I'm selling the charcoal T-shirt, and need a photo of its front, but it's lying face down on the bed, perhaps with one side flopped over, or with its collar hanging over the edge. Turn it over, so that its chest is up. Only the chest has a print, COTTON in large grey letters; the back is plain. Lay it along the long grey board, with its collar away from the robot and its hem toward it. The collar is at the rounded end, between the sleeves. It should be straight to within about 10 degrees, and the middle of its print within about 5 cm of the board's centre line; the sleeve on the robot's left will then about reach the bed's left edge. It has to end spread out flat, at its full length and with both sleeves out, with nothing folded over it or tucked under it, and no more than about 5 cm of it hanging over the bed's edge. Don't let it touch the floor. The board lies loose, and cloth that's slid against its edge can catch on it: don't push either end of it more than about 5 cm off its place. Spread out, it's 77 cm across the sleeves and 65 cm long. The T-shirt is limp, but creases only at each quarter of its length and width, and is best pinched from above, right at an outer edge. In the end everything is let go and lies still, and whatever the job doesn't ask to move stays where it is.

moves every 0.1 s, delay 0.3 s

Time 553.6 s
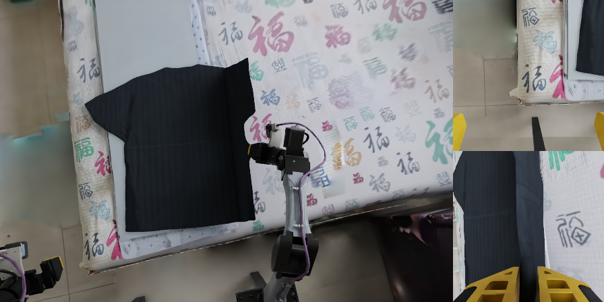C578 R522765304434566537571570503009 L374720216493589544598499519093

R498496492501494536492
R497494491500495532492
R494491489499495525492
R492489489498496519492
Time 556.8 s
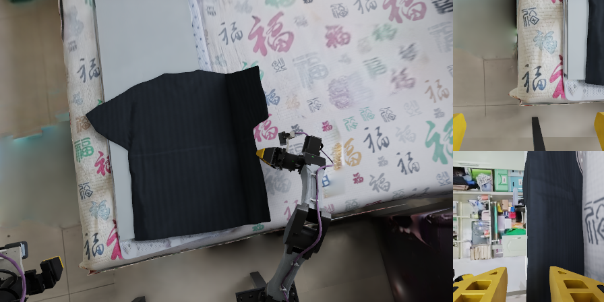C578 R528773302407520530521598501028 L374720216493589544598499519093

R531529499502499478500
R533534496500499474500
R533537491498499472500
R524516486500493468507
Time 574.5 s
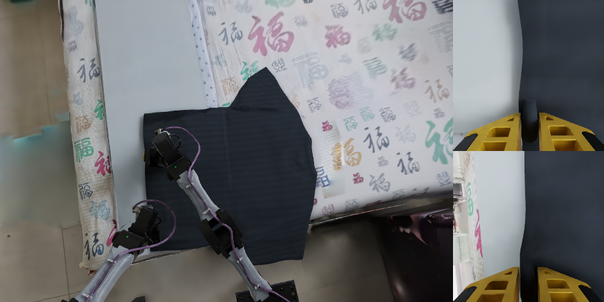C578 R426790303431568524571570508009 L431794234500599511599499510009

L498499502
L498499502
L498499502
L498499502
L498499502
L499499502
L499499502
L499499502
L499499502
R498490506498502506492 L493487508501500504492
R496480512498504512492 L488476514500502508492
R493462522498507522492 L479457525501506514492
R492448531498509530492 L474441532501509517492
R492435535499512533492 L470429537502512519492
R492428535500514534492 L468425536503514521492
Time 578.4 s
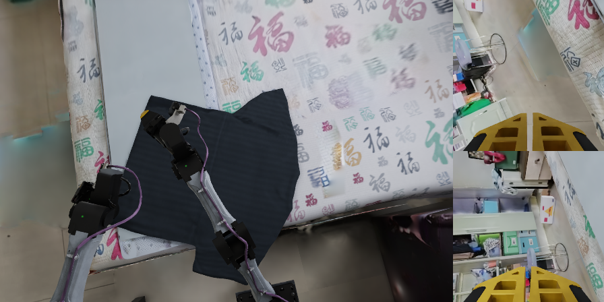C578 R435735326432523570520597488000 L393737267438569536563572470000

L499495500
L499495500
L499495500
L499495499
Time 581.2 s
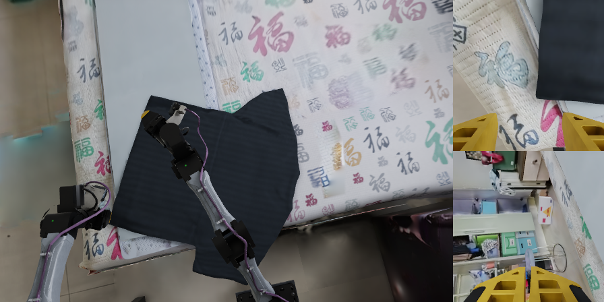C578 R435737326433524570521597487000 L392773249501599513598502478044

L499503500
L499503500
L499503500
L499503500
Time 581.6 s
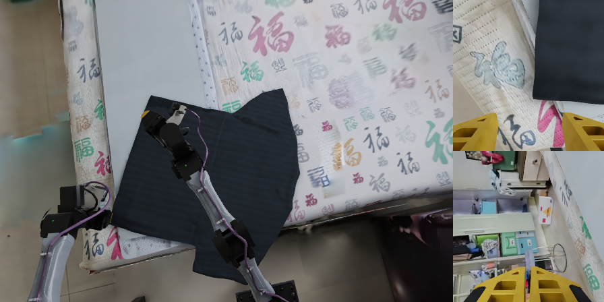C578 R435737326433524570521597487000 L393773249503599513598500479044

L499503500
L499503500
L500502500
hold
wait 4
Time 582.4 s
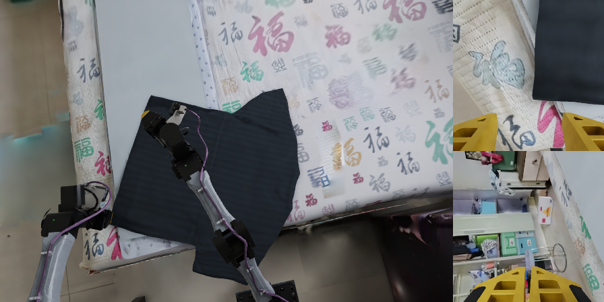C578 R435737326433524570521597487000 L393774249503599512598500479044

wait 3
L503515509
L507531517
L508540519
L509539519
L506528515504500501500
L503522510504499501500
L501521504
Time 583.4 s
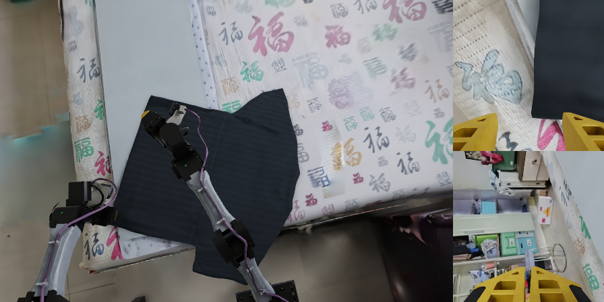C578 R435737326433524570521597487000 L394784252504600509598498478044

L501524499
L501520496499500501460
L502514495499500501460
L501509495499500501476
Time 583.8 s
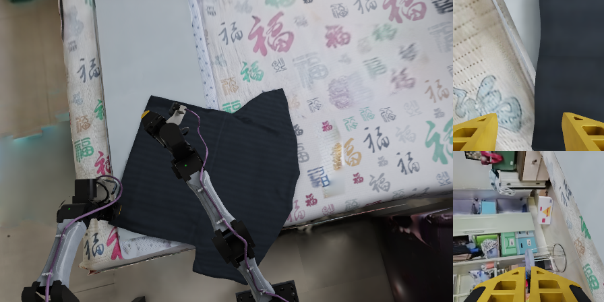C578 R435737326433524570521597487000 L395789256503599513598500478044

L500507495499499501492
L501507495499499500492
L501507495499499500492
L501506495
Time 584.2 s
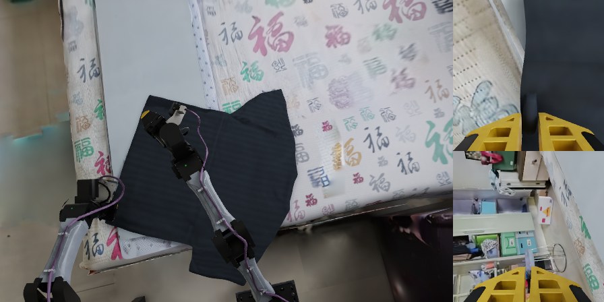C578 R435737326433524570521597487000 L395792256503599513598500478008

L501504496
L501502496
L500501497
L500501497
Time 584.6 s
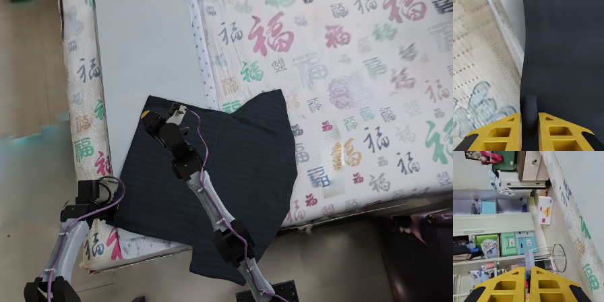C578 R435737326433524570521597487000 L395793256503599513598500478008

L500500498
hold
hold
hold
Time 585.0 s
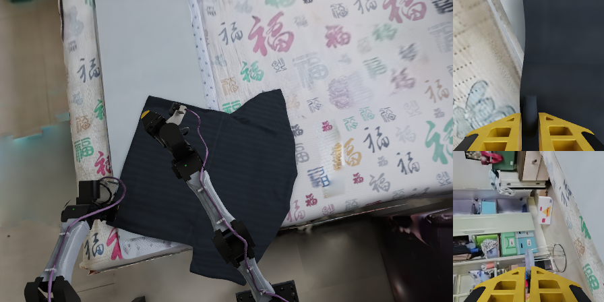C578 R435737326433524570521597487000 L395794255503599513598500479008

L501495499
L502489499500497500492
R502508493499496495514 L507490496500495500492
R503516486498493489507 L511490494500492499492
R504522480498490484506 L519490490500490498492
R505514476499487482500 L525489487501487496492
R505503474501486483507 L533486484502486495492
R505495473502485483506 L538486484503486494492
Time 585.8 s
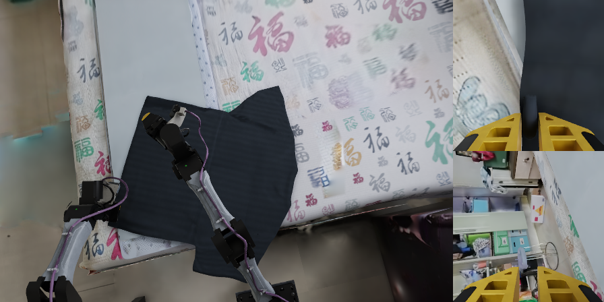C578 R435745325433531567528595484008 L397794254502599511598500482008

R506492471502485483508 L543487484503486493492
R507489471502485483505 L545489485504486491492
R507488471502485484507 L547489485505486490492
R506489470502484484505 L549488485505487489492
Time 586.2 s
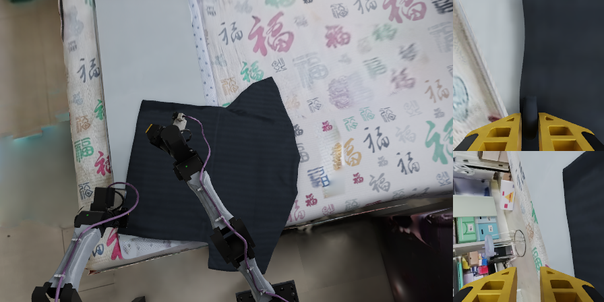C578 R436758319434548557549586484014 L406794247502600508600499494008

R505491470502484484507 L552488485505487488493
R504492469501484483505 L554488485505488487493
R502491469501484483507 L556488484506489486493
R502491470502484483505 L557489483505490486493
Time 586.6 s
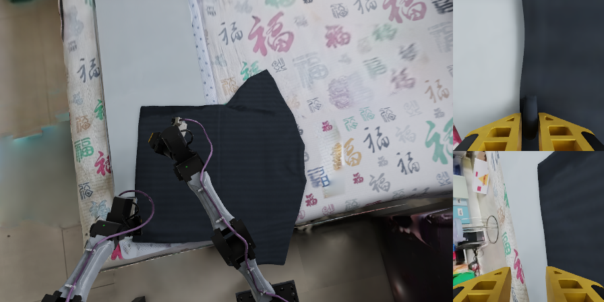C578 R439766312437562547566575489023 L419794240504600509600496505008

R502490473502484483507 L557489482505491485493
R504494475502485483505 L558489481505492484493
R505498476502486482508 L554489482504493484493
R507508476500487481505 L550489483503495485493
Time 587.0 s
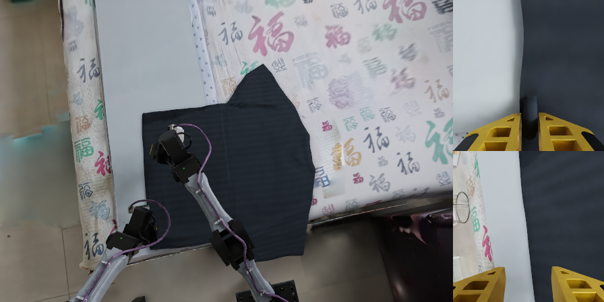C578 R441772303443574535579561498032 L433794233509599513598489516008

R508514475499487480507 L542489488503497487493
R507517476499487479505 L535489490503498488493
R507515483499490484500 L525488494502500490493
R506512489498494489500 L517488498502501491493
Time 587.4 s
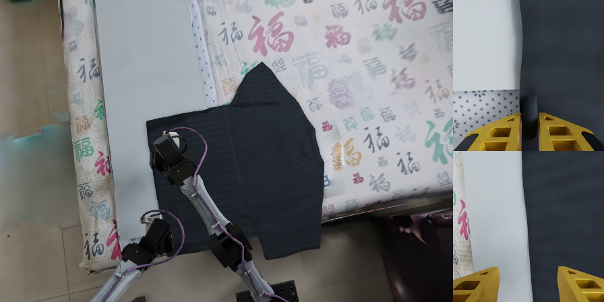C578 R442774296451583529587548511041 L447794227516597517595481523008

R506505494498498494500 L513488500502502493493
R505499499499499496500 L511488500502503493493
R503497500 L510488500502503494493
R502497501 L510488501502503494493
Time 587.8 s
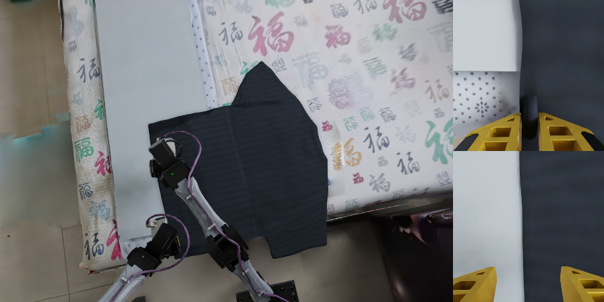C578 R443778291460589524591536520045 L452794225519597518594477525008

R503499499 L509488501502503495493
R502502499 L507490502503503496493
R502502499 L505492503503502498493
L503495503503502499493
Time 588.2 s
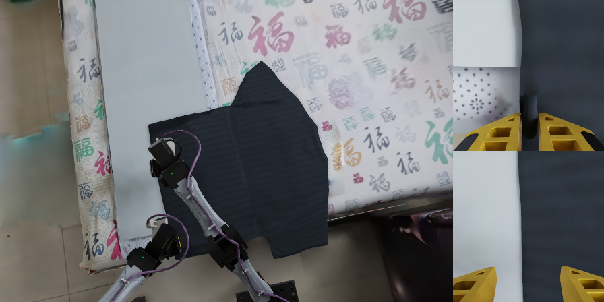C578 R443777292461589524592534521045 L453793225522596517593474526008

L502497503
R499498501 L501498503
R499498501 L500499503
L500499502
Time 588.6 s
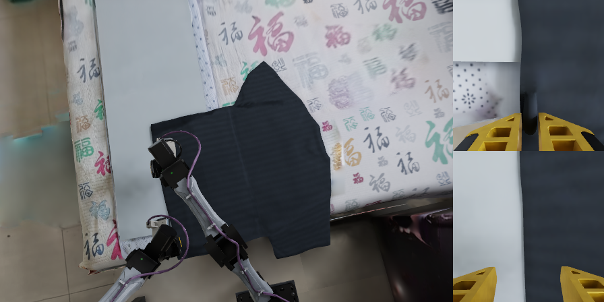C578 R444778291463590522592533520045 L454791225525595518593471525008

L500499502
hold
hold
hold
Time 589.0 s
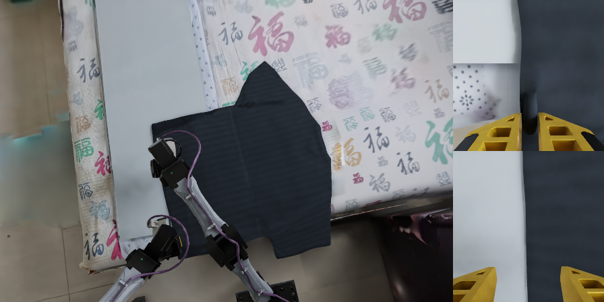C578 R444778291463590523592533520045 L455791225525595519593471524008

hold
R495507501501500499500 L499500501500500500515
R490514501502500497500 L499500501500500500515
R484524502503499494500 L499499501500499500530
R478530502504498493500 L499498500499498500519
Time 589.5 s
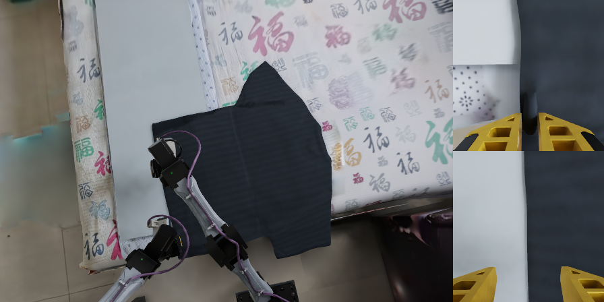C578 R444778291463590523592533520045 L455791225525595519593471523009

R479529501504499492500 L498492501501498503515
R486526500503499492500 L497487502502497505506
R495520500502500493500 L495480504504496507500
R501517500501501494500 L492474507506495509500
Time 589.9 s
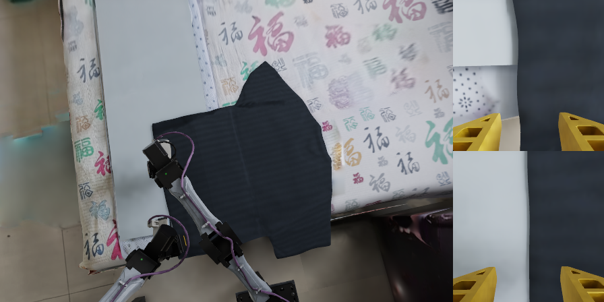C578 R439785292467591525593528522045 L455791225526595520593470521040

R504517500500501495500 L488473509507493510500
R503518499500501497500 L486475510507493511500
R501515499500500498460 L486485507504493510500
R501512499500500498460 L487493504501494507500
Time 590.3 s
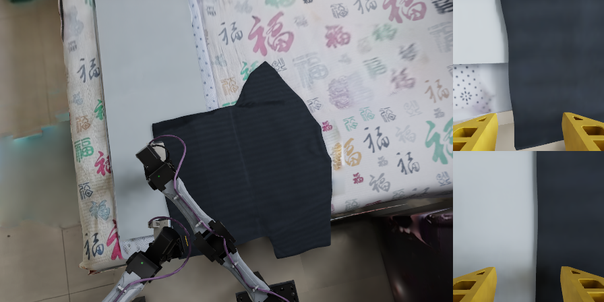C578 R436791292472592527595522524045 L456785226522594525594473518044

R499510497499500499477 L489498501499494505500
R498509497499500500492 L491498501499495504500
R498509497499500500492 L493498502499495503500
R498509497499500500492 L493498502499495503500
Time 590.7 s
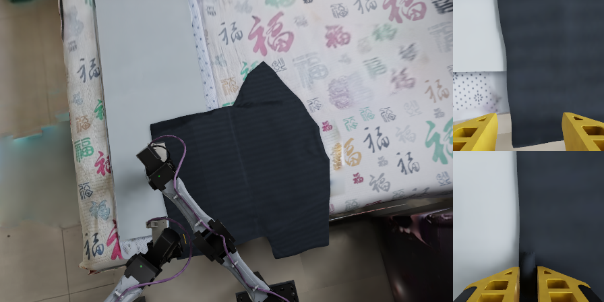C578 R437793293474592528595520523009 L454780228516594530596477519044

R498508497 L495498502500496502500
R498507497 L496499502500497502500
R499506497 L497501501
R499505497
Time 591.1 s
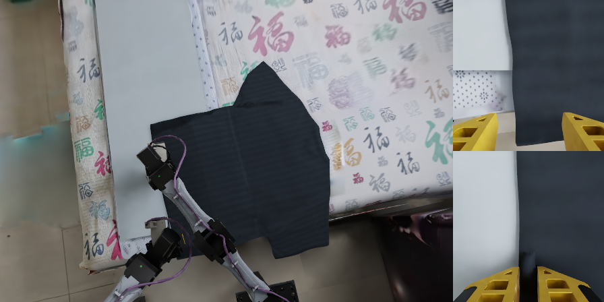C578 R437794293474592528595520523009 L453780228514594530596480521044

R499504497
R499503497
R499503497
R499503497
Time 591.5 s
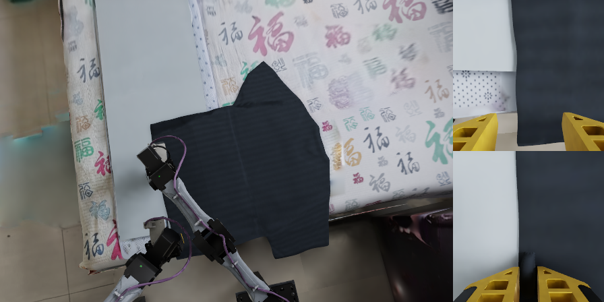C578 R437795293474592528595520523009 L452780228512595530595481523044

R499503497
R499503497
R499503497
R499503497
R499503497
R499503497
R499503497
R499499502498500506492 L498499502501500501500
R498496508496500512492 L495497505
R497493514495501518492 L493495507503499503500
R497491518495501522492 L491494508503499504500
R496490521495501524492 L487494510503499505500
R499489523495501524492 L485495510503500506500
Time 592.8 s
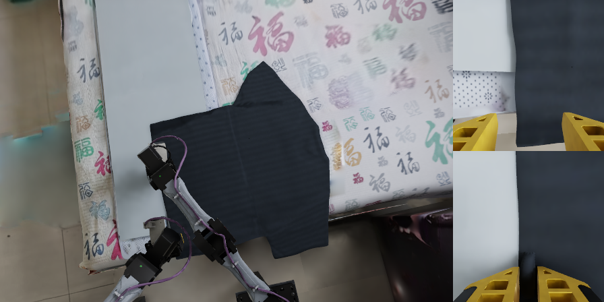C578 R436795293470592527594524523009 L452779228512594531595481523044

R500489526495502523492 L484496511503500507500
R500489528495502524492 L484496510503500508500
R500488529496502524492 L485497510503500508500
R500487529496502524492 L485498510503500508500
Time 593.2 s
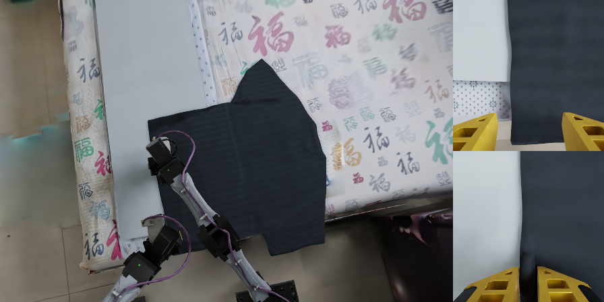C578 R434793297452585523588544520009 L450777231508594534596483524044

R502488523497502518492 L487501507501500507500
R503488517498501512492 L490502504500501505500
R504489511499501507492 L492504502499501504500
R504490509499501505492 L493505500499501504500
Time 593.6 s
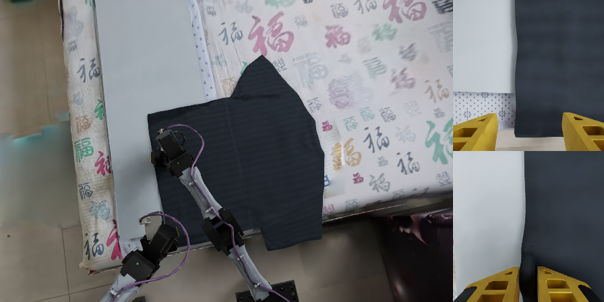C578 R432793304436574520577562516009 L448775234504593538596486524044

R505490508500501504492 L493505500499501504500
R505490508500501504492 L494505500499500503500
R505490507500501503492 L495505500498500503500
R504491507 L496505499
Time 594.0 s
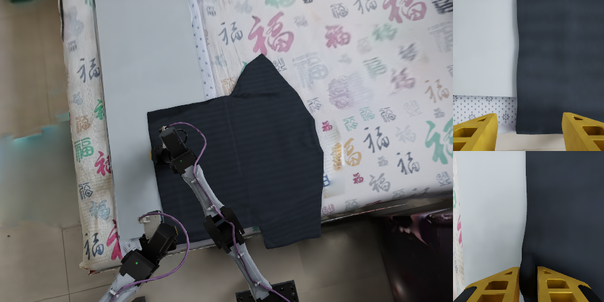C578 R432793305432571519574566514009 L447775235502592539597488523044

R504492506 L498503499
R502494503
R501496501
R500497500
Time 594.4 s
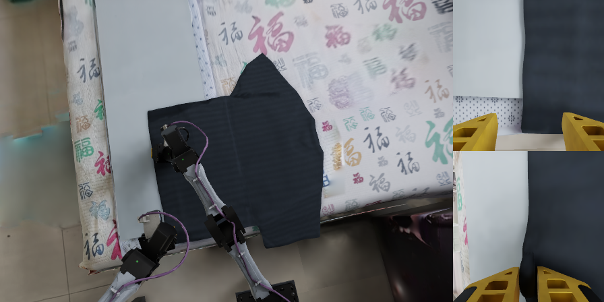C578 R433792307430569519572569513009 L445776235500593537597491523044

R500497500
R500498500
R500498500
hold
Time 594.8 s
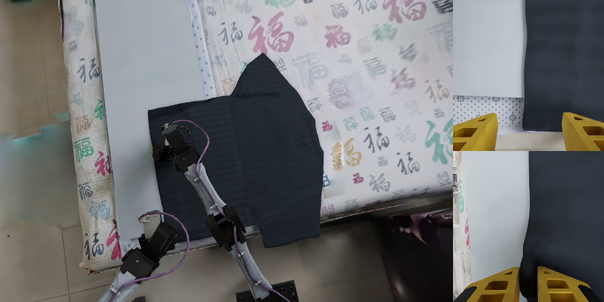C578 R433791307430569519572569513009 L445776235500593537597491523044

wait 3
L498513503500501502500
L497526506499501505500
L496535507499501506500
L496539508500501506500
L497533507501501504500
L496531504502501503500
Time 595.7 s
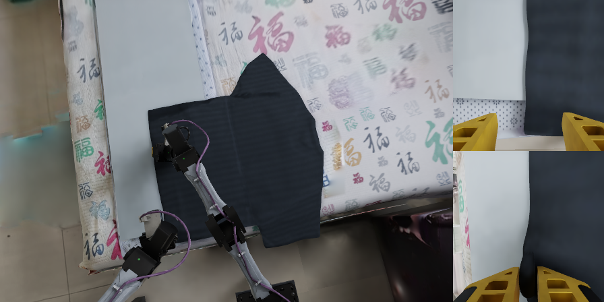C578 R433791307430569519572569513009 L445780235497594535597494523044

L496530501
L496529500
L497522500501501501460
L498515500501501500460
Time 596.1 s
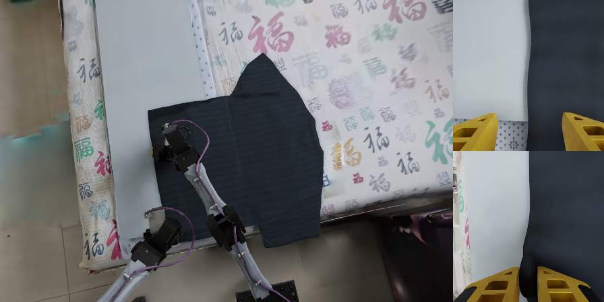C578 R433791307430569519572569513009 L445789237493594535598499522044

L497509499501500500476
L495509497500499501492
L495509497500499501492
L495509497500499501492
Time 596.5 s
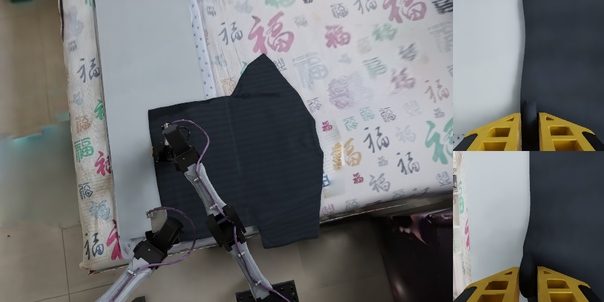C578 R433791308431569520572568513009 L445793238494593536598499521009

L495509497
L495507497
L495506497
L495505497
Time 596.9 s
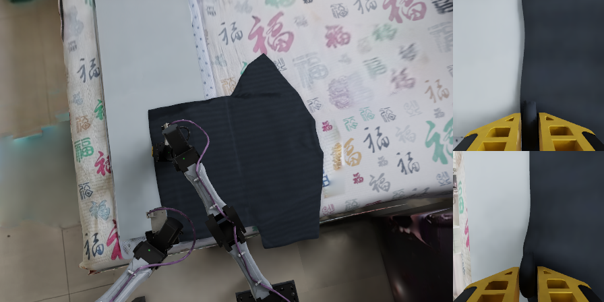C578 R433791308431569520572568513009 L445793238494593536598498520009

L495504497
L495504497
L495504497
L495503497
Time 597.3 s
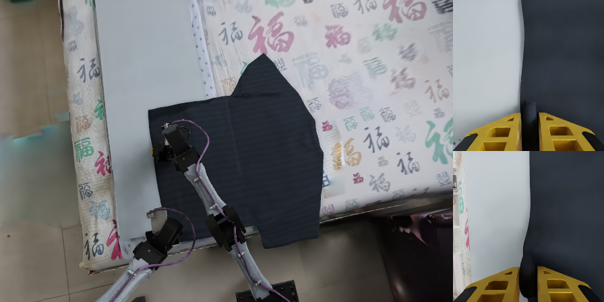C578 R433791308431569520572568513009 L445794238495593537598498520009

L496503497
L496503497
L496502498
L496502498
L496502498
L497502498
L497502498
L497502498
L497502498
L497502498
L497502498
L497502498
R500500499500499500516 L497502498
R500500499500499500516 L497502498
R500500499500500500513 L497502498
R499498501 L498502497
R499498501 L498502497
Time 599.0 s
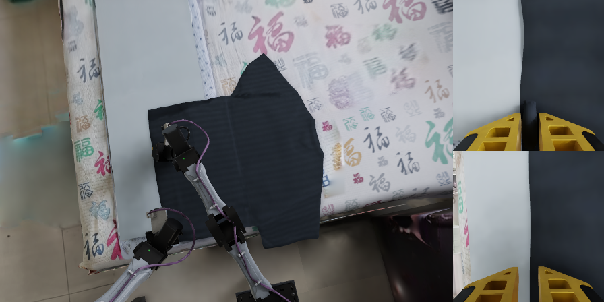C578 R434791307431569519572568513017 L445794238494593537598498520009

R500498502 L498502497
R503492500501500498509 L498497497
R507486497502500495509 L498493497
R515482491503500488515 L504491494499499498492
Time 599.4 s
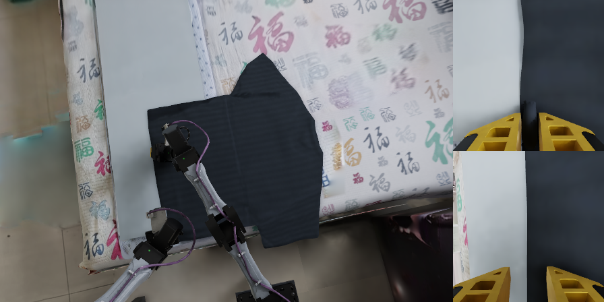C578 R434791307431570519572568513023 L445794238494593537598498520009

R523480487504500482510 L511490491499500496492
R530477485505500476508 L521490484500500493492
R533476483507499473500 L532490479500501489492
R534481480507499470500 L542490474501503486492
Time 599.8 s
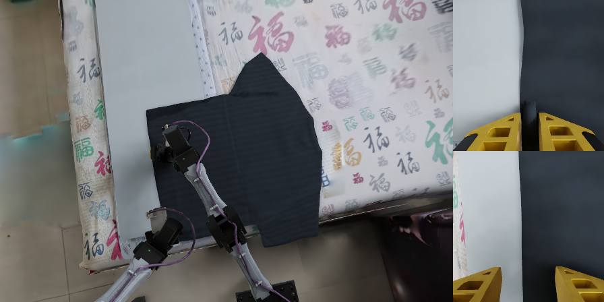C578 R436790305435574518576564513039 L444794238493592537598498521009

R535486476506498468500 L552490470500505482492
R533490478506499469500 L558490470500507479492
R532494480505499470500 L563490470499508477492
R527496486505500475500 L560489474499510478492
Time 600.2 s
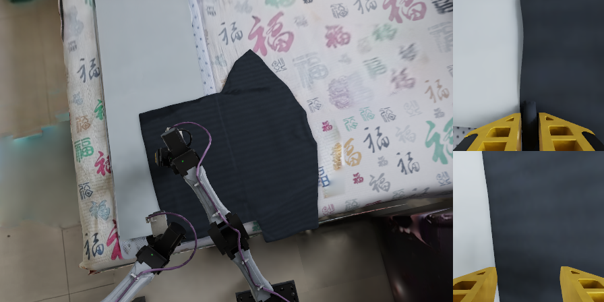C578 R446784300454586521589543516044 L446794235491591540596497527009

R522495491505500480500 L558489476498511479492
R516494496504500487500 L551488480497512481492
R510492499504501492500 L546488482496513483492
R506490501504501495500 L543488483495513484492
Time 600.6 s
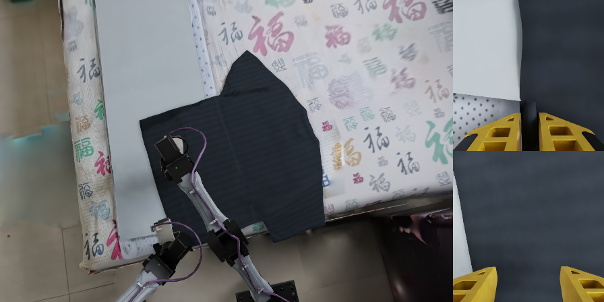C578 R453783294476594523596519519044 L452795231495590544595490531009

R503490501503501497500 L541488484495514484492
R502489501503500498500 L541488484495514485492
R501489501503500498500 L541488484495514485492
R500489502503500499500 L538489485495513485492
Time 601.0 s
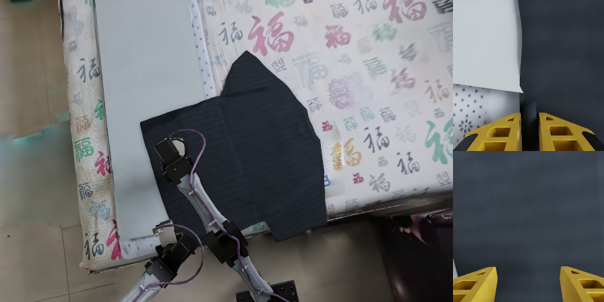C578 R456784293483596524597512519044 L454795230497589545594487532009

R499491502 L533490487495512487492
R498495502 L525491492496510489492
R498497502 L516493497498507492492
R499498502 L510494500499504495492
